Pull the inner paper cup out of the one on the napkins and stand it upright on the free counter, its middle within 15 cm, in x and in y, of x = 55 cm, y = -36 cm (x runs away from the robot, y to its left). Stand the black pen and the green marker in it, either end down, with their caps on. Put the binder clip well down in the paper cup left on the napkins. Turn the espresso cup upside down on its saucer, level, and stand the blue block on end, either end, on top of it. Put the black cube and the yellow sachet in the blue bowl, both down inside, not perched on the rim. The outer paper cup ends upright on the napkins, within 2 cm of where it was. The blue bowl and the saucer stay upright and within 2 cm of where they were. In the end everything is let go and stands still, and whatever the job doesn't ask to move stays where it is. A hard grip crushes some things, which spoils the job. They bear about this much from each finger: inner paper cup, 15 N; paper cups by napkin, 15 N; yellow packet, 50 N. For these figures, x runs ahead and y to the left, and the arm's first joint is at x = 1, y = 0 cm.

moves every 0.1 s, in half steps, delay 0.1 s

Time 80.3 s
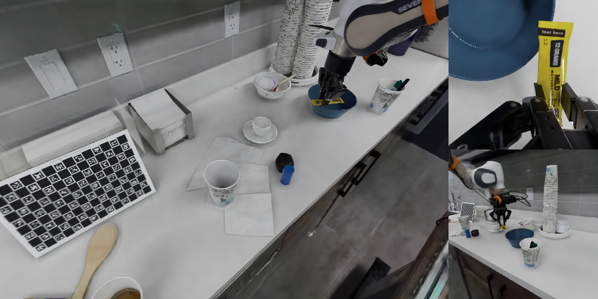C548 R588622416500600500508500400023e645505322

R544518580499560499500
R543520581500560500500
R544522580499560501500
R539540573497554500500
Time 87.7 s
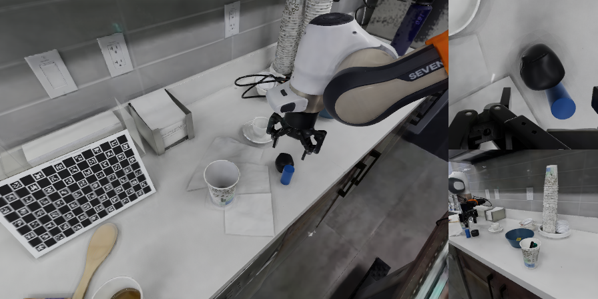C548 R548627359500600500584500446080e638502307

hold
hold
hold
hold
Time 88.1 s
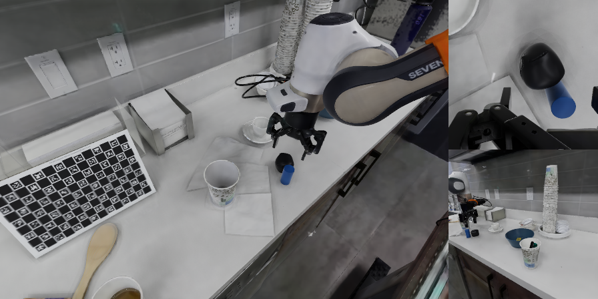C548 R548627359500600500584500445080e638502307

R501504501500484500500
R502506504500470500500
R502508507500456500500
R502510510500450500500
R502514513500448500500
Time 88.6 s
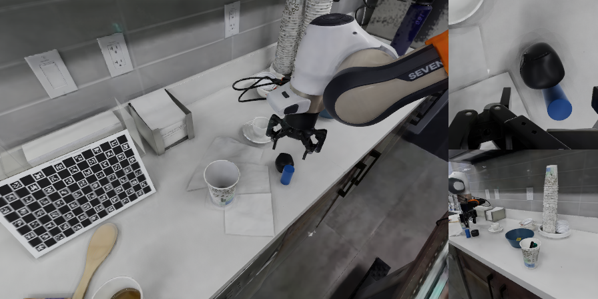C548 R548628359500600500592500461080e638502307

R501518514500448500500
R501542514500458497500
R499564513500470497500
R496584510500482497500
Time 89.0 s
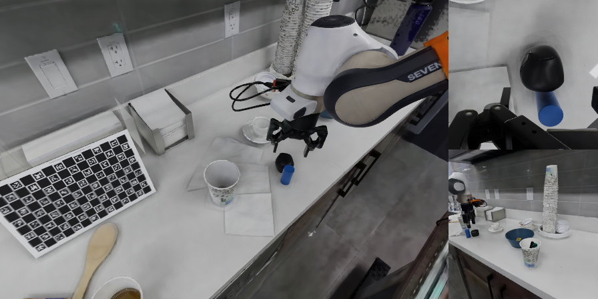C548 R549630359499600500598500482080e637502308

R495596512501490499500
R496586513501494499500
R497572516
R497548516
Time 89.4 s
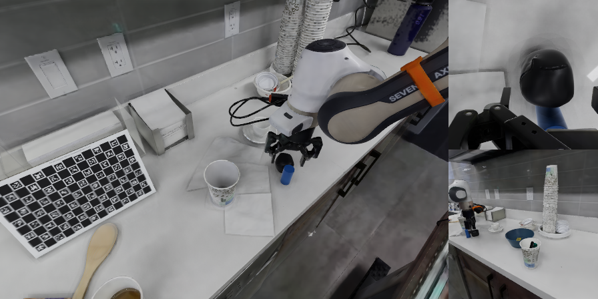C548 R549640359499600499599501485080e633505312

R497528516
R497516516
R497510516
R497508516503496497460
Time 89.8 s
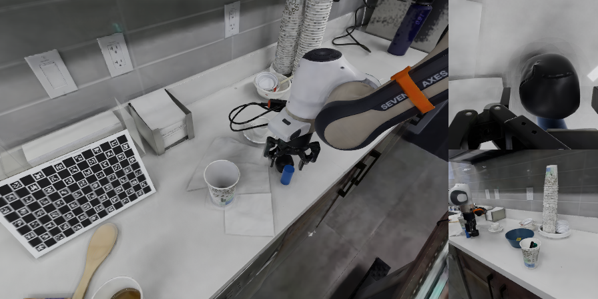C548 R549644359499600499599501485080e631506313

R497508516503496497460
R495508512501498499460
R492508509501500499460
R492508503499500499460
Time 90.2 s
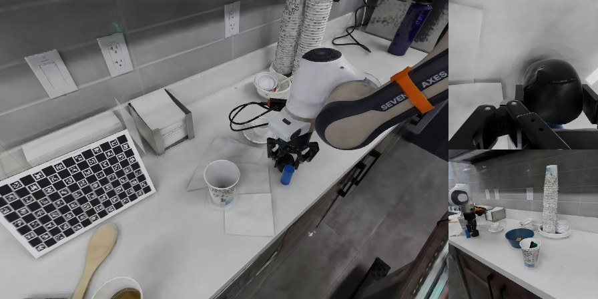C548 R549644361500600500599500487049e631506314

R494508500499500499460
R494486500499502499460
R494464500499502499460
R496428499499502499460
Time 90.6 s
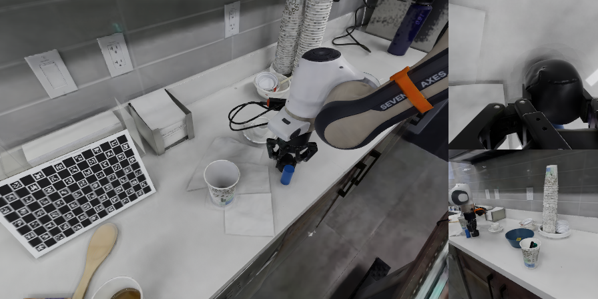C548 R549643361499600501599501487046e631506314

R498394496
R504378493
R506374487
R509408481
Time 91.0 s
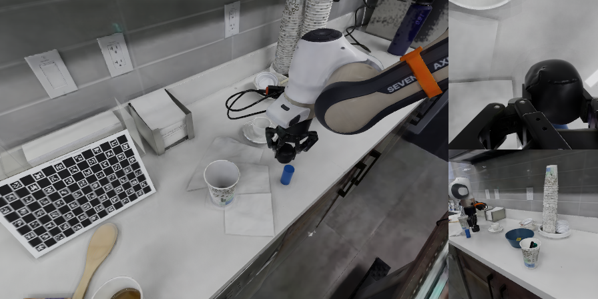C548 R547631364500600502599500487046e635504311

R509442478
R509472478493500499490
R509486478493500499490
R507490480493500499490
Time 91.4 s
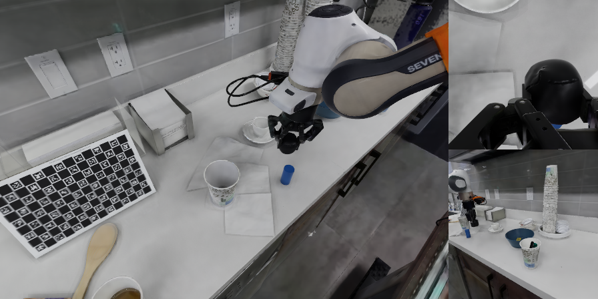C548 R548625363500600503599500487046e638502308

R506490481493500499490
R505488483
R504488490
R503490494
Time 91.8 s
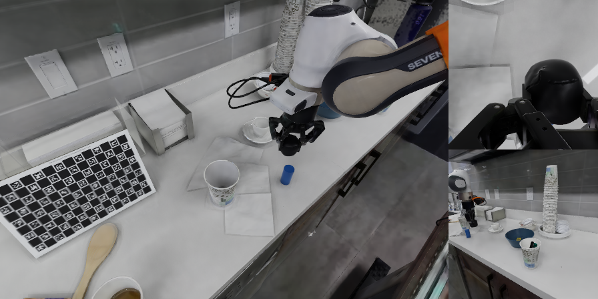C548 R548625361501600500599499487046e638502308

R501494499
hold
hold
hold
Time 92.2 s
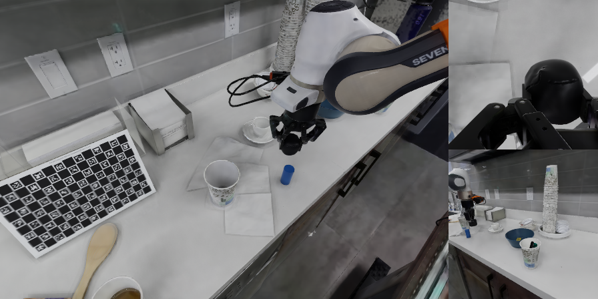C548 R548623361501600499599499487046e639501307

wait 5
R515502519501502501490
R529500539501504501490
R543500560501506501490
R551498572501508501490
R552496576501508501490
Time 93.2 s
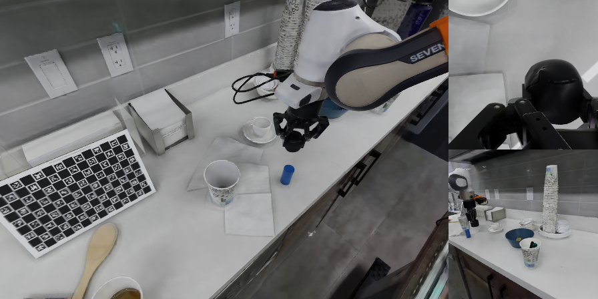C548 R553624367501600499599499485046e640501308

R551494572501506501490
R548494570500506503490
R545492570500506503490
R544492571501506501490
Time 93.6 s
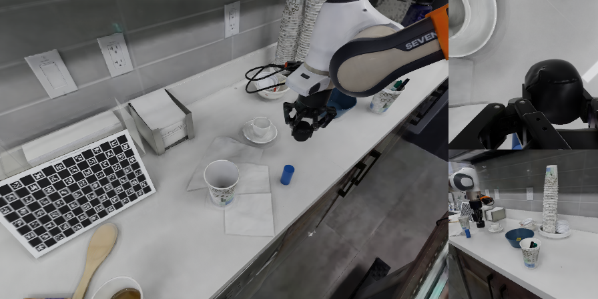C548 R561624377501600499598499482046e641501310

R544492574501506501490
R542492576501508501490
R542492576501508501490
R541494577501506501490
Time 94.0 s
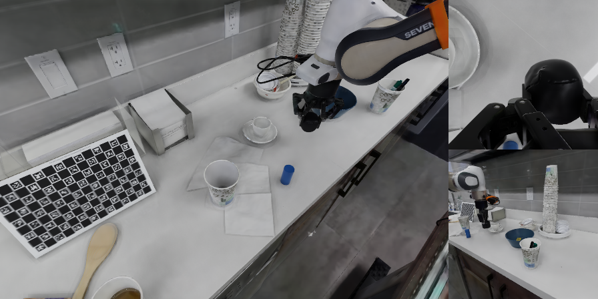C548 R570623388501600500597499478046e643501312

R540496579500506500490
R538498580499506501490
R538500580497506500490
R538502580497506500490
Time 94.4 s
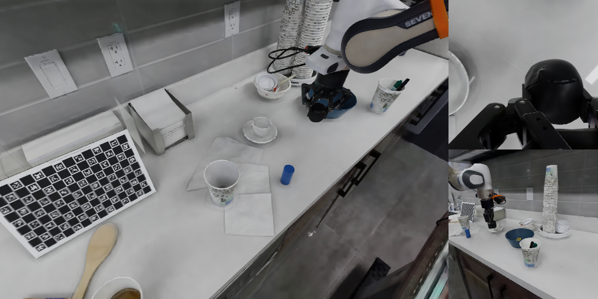C548 R577622396500600500597500475046e644502314

R537504581499506499490
R537504581499508499490
R539504583499508499490
R539502583499506499490
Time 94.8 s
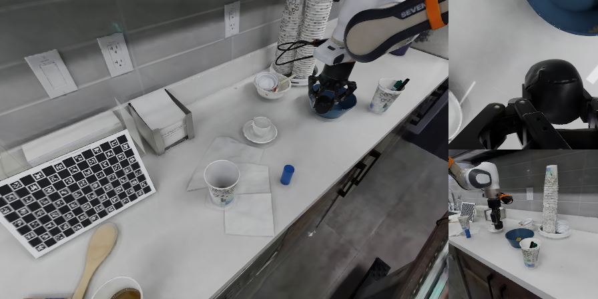C548 R585622408500600500596500471046e644503318

R540502584499506499490
R540502584500506500490
R540502584500506500490
R540504584499506499490
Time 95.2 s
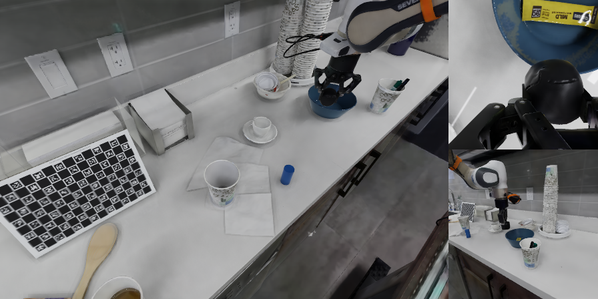C548 R593621418500600500595500468046e644505323

R540504584499508499490
R540504587499508499490
R540504587499506499490
R540512587499506499490
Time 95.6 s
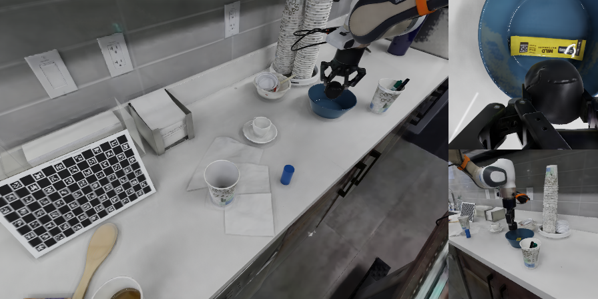C548 R599621427500600500594500465046e644507327

R540520584499506499490
R531542573
R523562561
R510580543
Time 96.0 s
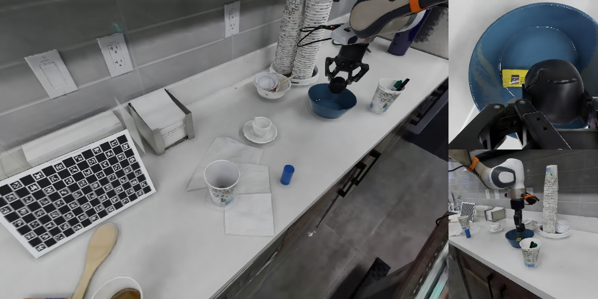C548 R607625437500600499593500462046e644511334

R499590534
R493586529
R491578525
R491562525
